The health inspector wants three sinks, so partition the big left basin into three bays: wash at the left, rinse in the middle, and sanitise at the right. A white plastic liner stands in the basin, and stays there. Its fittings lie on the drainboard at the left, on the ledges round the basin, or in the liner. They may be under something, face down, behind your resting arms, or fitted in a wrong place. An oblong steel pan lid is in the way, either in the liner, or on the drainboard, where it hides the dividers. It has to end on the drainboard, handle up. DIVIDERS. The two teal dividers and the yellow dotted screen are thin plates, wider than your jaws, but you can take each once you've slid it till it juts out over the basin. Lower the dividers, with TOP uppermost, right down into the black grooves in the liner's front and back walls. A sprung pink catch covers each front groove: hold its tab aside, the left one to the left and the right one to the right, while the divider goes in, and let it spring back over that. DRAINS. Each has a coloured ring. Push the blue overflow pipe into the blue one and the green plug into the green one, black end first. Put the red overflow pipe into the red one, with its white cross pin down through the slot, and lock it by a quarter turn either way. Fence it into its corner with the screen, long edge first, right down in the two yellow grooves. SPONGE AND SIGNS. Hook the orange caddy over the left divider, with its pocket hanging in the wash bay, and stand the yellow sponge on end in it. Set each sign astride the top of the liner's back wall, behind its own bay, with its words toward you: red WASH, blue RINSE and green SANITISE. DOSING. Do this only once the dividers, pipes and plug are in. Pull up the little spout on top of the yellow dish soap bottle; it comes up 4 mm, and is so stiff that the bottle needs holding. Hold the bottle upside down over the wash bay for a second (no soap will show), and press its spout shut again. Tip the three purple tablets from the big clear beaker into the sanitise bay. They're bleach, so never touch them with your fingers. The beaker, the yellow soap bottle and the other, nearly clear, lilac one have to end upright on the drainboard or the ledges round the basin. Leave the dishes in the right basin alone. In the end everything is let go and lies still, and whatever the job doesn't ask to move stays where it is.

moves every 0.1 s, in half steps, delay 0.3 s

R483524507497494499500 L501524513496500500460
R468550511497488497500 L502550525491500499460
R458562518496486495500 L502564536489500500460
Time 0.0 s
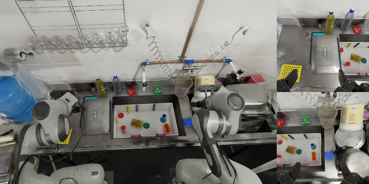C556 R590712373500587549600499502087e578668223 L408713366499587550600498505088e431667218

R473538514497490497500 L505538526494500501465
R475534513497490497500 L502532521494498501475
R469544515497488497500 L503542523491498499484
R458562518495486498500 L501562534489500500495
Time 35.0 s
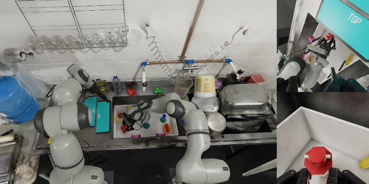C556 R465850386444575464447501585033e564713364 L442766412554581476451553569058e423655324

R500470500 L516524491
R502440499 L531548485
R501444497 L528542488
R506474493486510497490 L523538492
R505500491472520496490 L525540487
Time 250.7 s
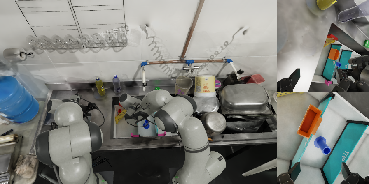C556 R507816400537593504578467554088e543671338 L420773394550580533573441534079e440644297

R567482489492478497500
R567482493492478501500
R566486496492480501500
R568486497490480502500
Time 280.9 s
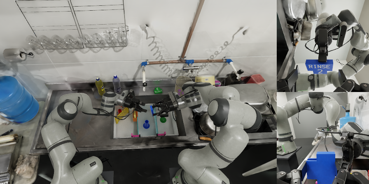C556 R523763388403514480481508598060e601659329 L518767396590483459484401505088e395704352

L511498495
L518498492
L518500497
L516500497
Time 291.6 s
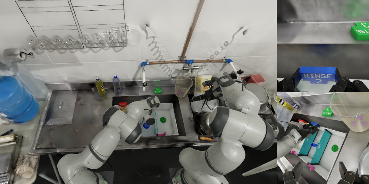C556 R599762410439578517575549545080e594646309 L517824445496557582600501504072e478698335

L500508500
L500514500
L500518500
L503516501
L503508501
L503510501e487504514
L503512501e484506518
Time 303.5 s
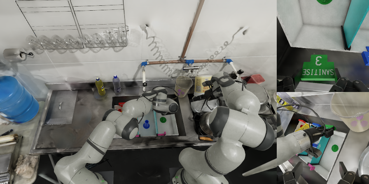C556 R599762410439578517575549545080e594646309 L557816444496578563401504489072e474710342

L506506504497506503490
L503504503
L503502503
L504502500
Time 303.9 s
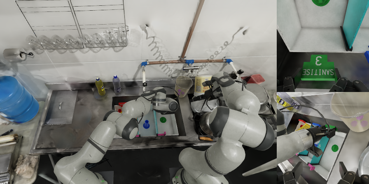C556 R599762410439578517575549545080e594646309 L558819445497580561400500495072e474714342

L505498502
L503494503
L503494501
hold
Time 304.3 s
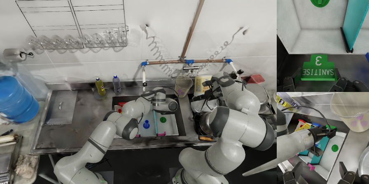C556 R599762410439578517575549545080e594646309 L558820445497580560400499495072e474716343

hold
hold
hold
hold
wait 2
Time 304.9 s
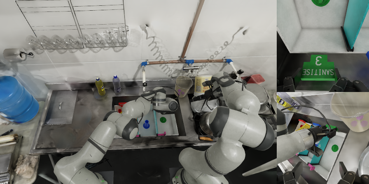C556 R599762410439578517575549545080e594646309 L558819445497580560400500496072e474716343

L502506499
L504512500496500502490
L504516500
L503514503
L501512502
L503510501
L503512501
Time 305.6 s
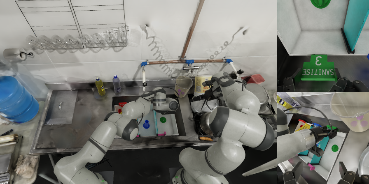C556 R599762410439578517575549545080e594646309 L559822445496581558400499495072e475719343

L503512501
L503508501
L503502501
hold
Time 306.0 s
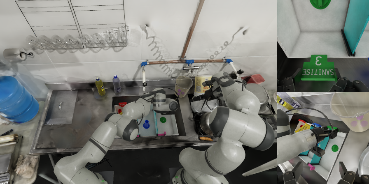C556 R599762410439578517575549545080e594646309 L559824445496581558400498495072e475720343

hold
hold
hold
L501508502
L500514500
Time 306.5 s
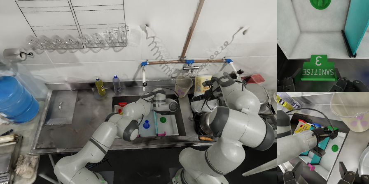C556 R599762410439578517575549545080e594646309 L559824445496581559400499496072e475721342

L502518499
L503514501
L501508502
L501510502
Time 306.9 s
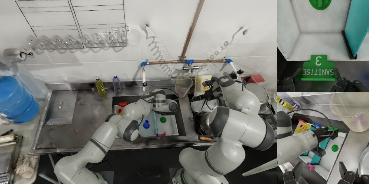C556 R599762410439578517575549545080e594646309 L559827445496581559400499496072e475723342

L498512501
L500512500
L498510501
L498510501
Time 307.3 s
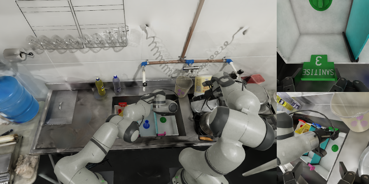C556 R599762410439578517575549545080e594646309 L559828445496581559400499495072e476725342

L500510500
L500512500
L500512500
L500510500
L500510500
L500512500
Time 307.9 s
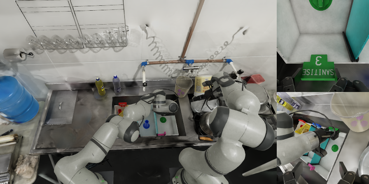C556 R599762410439578517575549545080e594646309 L559828445496581559400498495072e476725342

L500512500
L500510500
L499510498
L499510498
L499512498
L499506498499502498514
L499502498499502498514
L499502498499500498514
L497500499500498500509
hold
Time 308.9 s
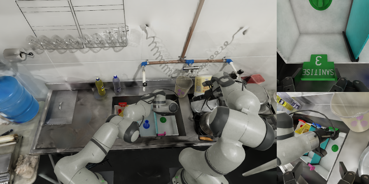C556 R599762410439578517575549545080e594646309 L559828445497581559400499496074e476725342

hold
hold
hold
hold
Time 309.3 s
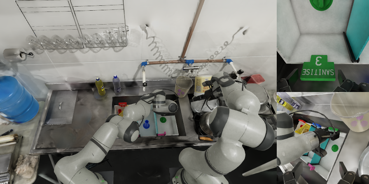C556 R599762410439578517575549545080e594646309 L559828445497581559400499496086e476724342

hold
R493502518511498495460 L501476482
R486506539522494491460 L501452462
R479508542522496491460 L500444459
R480508545525494487468 L490458456494484496500
R482506555532492484477 L488474451487470490500
R476508562535492485487 L491472447486468488500
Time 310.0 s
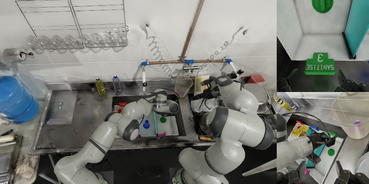C556 R597763415442578523576541551063e593646309 L560821441497580559400499495086e475716342

R474512561533492486500 L493466453489468489500
R480512561533492486500 L489476455486466488500
R479512563533492486500 L491478454486466488500
R477510564535492485500 L491474454486468488500
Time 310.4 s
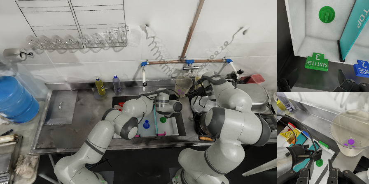C556 R593764427449578537575519563035e591646311 L558814431491585553403505475086e474704340

R478510566535492485500 L492474451486468488500
R488506538520496491500 L491476454486466488500
R497502512 L489476455487466490500
R504496498 L487476453487468490500
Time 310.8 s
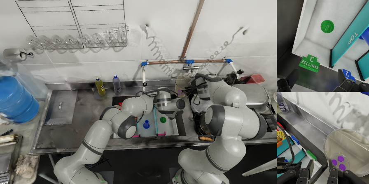C556 R588766439455572552571494570036e592649316 L556808422486590542414510450086e473696339

L482476453486468488500
L472480455486468488500
L468482455485468489500
L463484455485468489500
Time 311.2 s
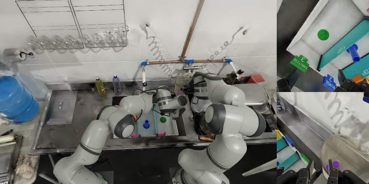C556 R588767443456570556570488570036e593650318 L554803412484594530431511429086e470690337

L459484454485468489500
L449488456485468489500
L447490457484468487500
L445490458484468487500e459452485
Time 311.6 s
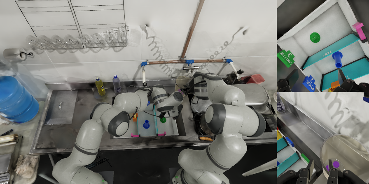C556 R588767442456570556570488570036e593650318 L547799403486598516452508413086e464681337

L443490459485470489500e459454480
L464494472491482493500
L465496474491482493500
L458496468487474490500
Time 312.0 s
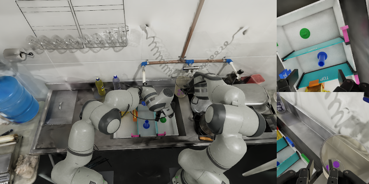C556 R588767442456570556570488570036e593650318 L535797395491600502476500403086e455672335

L459494474490482491500
L459492476490482491500
L459494465486474493500
L460494473491482493500
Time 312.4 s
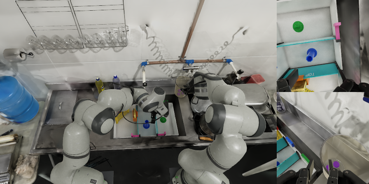C556 R588767442456570556570488570036e593650318 L525796389496600493492493401086e448666333

L458492477492482491500
L459492465487474490500
L461494475490482491500
L459492480492480491500
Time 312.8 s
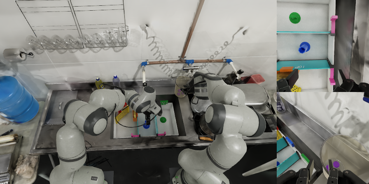C556 R588767442456570556570488570036e593650318 L516795384502599486507485401086e441661329

L460492471487472490500
L440492476485468489500
L441490484484468487500
L455492491484468487500
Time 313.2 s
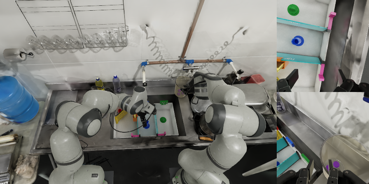C556 R588767442456570556570488570036e593650318 L507794378510597478524476406086e435656325

L455492495485470489500
L456492504485470489500
L458492509484468487500
L462494518486468487500
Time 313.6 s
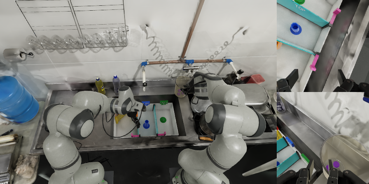C556 R588767442456570556570488570036e593650318 L494793375524593471545463418086e428653321

L463496525486470488500
L467496529485470489500
L468496533484468487500
L467494534484468487500
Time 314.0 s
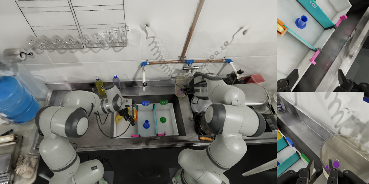C556 R588767442456570556570488570036e593650318 L485792378538587468560451437086e422653320

L464496533484470487500
L483496520492484492500
L486496519493484494500e492506508
L488496518491480495500
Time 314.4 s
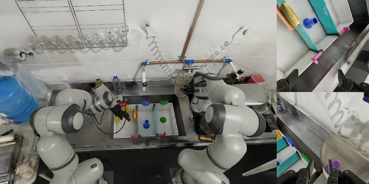C556 R588767442456570556570488570036e593650318 L476791384552579469568439459086e416655323

L477496523492480492500
L487498514495490493500
L495498513496492495500
L495498513496492495500
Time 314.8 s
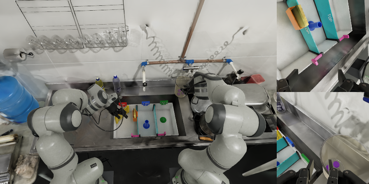C556 R588767442456570556570488570036e593650318 L472791388560575472571434474086e413656324

L489498515496490495500
L488498514496490495500
L493498514497492497500
L492498512496492495500
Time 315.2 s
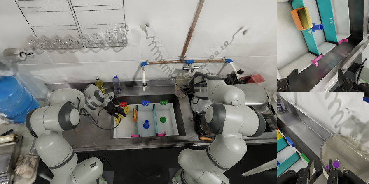C556 R588767442456570556570488570036e593650318 L470791390564572473570431481086e411657325

L494498511496492495500
L497498508
L502498504
L503498503
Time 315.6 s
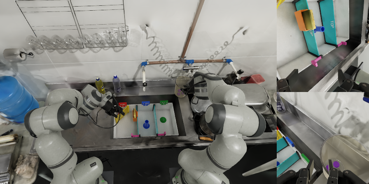C556 R588767442456570556570488570036e593650318 L467791392567570475570429489086e409658326

L502498504
L502498504
hold
hold
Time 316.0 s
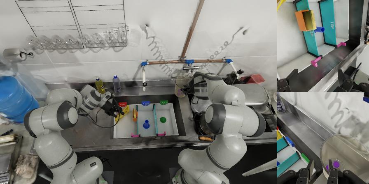C556 R588767442456570556570488570036e593650318 L467790392567569475569429490086e408658326

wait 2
R491514510
R483526520
R480532526
R491518519
R497508512
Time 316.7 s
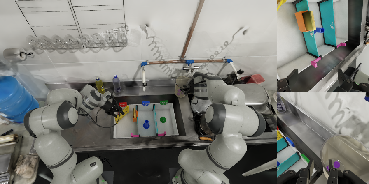C556 R586769444456570556570489570036e594651319 L467790392568569475569429490086e408658326

R495508513
R491516515
R491516515
R494512511
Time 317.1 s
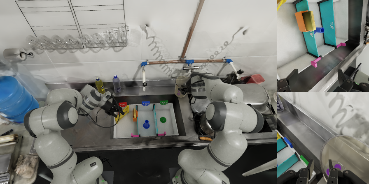C556 R584772446456570556570489570036e596653323 L467790392568569475569429490086e408658326

R494510511
R494512511
R496510510
R499506507
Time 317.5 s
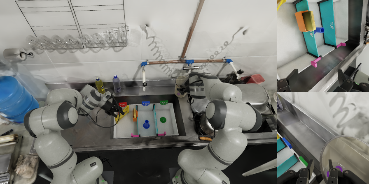C556 R582774448456570556570489570036e597655326 L467790392568569475569429490086e408658326

R500502504
R500502504
hold
hold
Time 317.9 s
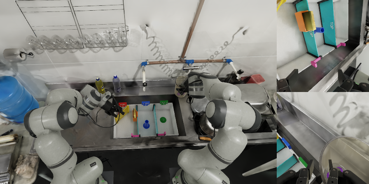C556 R582775449456570556570488570036e598656327 L467790392568569475569429490086e408658326

hold
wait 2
R500500500500500500463
R500500500500500500464
R500500500500500500467
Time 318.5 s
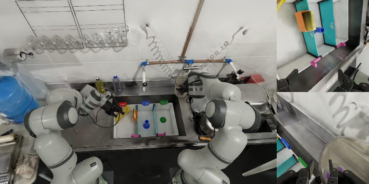C556 R582775449456570556570488570036e598656327 L467790392568569475569429490086e408658326

R500500500500500500476
R500500500500500500486
R500500500500500500491
R500500500500500500491
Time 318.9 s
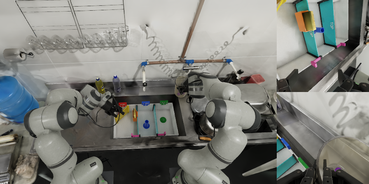C556 R582775449456570556570488570009e598656327 L467790392568569475569429490086e408658326

R500500500500500500491
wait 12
R490480482 L489498505491488495500
R480460467 L477498508481474491500
R467454447499498498491 L469498509479474487500
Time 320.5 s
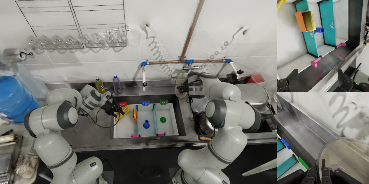C556 R582775449456570556570488570008e597655326 L467790392568569475569429490086e408659326

R462464442498498494491 L477498508483480490500
R467482447498498494491 L488496507486484493500
R470488461495494483491 L483496507483480492500
R470490471492488471491 L473496509477474488500
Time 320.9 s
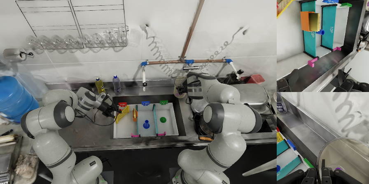C556 R577769442456571556570487571008e591650320 L462790394576562479564424509086e403661327

R466494477487486464491 L470496511477472486500
R471496478486486467491 L475496513477472488500
R480502469482488468491 L479494513477472488500
R479502461479488470491 L478492514479472487500
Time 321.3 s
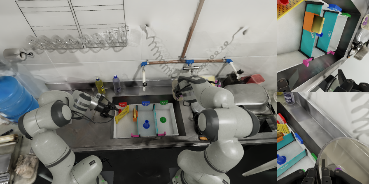C556 R568766434466581548560479577008e583646313 L457790396584552486553423534086e398663327

R473502446474492474491 L477494516479474487500
R475502437471498478491 L480492515479476487500
R489504453480500484491 L489494511487484490500
R489504453486500487491 L491494510491486493500
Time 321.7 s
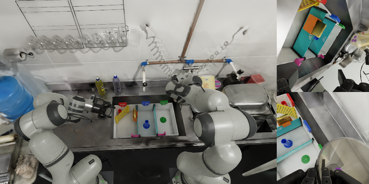C556 R563767428478591535549479585008e578645309 L453789399590544496539425554086e394665327

R488506440486498487491 L490494513488484492500
R482504427484496483491 L488494514485484491500
R487498453491498489491 L490496507491490493500
R491502454493498488491 L491494510492490492500
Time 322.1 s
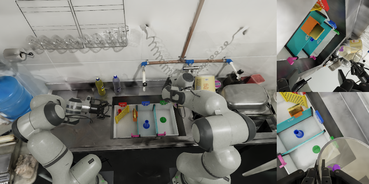C556 R559769417488597521545487588008e575643305 L450787402593537505525429566086e391667327

R494506444492496486491 L493492514488484492500
R484506426490494482491 L489494515487482490500
R488500451495496487491 L492496508491490495500
R498504453494498485491 L490494513491488493500
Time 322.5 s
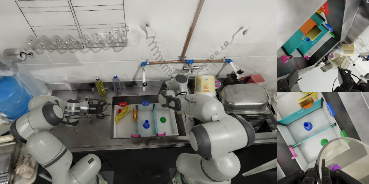C556 R555770405496599512541490591008e571642299 L448786405594533511514434574086e389668327

R500510444490496481491 L489490520486482488500
R493512433488496477491 L484490520486482488500
R497512441487498471491 L479492526483480485500
R510518446485500465491 L473488540480476484500
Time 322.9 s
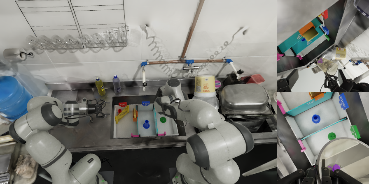C556 R552772391508600505536493593008e567642292 L446785409594527521499441581086e387669326

R514524457484500463491 L465486550481474480500
R513526469485500465491 L462486553482474479500
R515526479486502467491 L459488557485476480500
R513524484486502467491 L461490556483480481500
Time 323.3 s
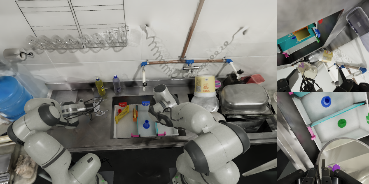C556 R552775380528596496533495594008e565642292 L441783415592521533481452586086e384671326

R509516490490500476491 L472492542487486486500
R506514493493500479491 L470492541490488487500e499516513
R511514489492500477491 L464490548489486483500e497518514
R508518488491500473491e499532570 L460490554491486484500
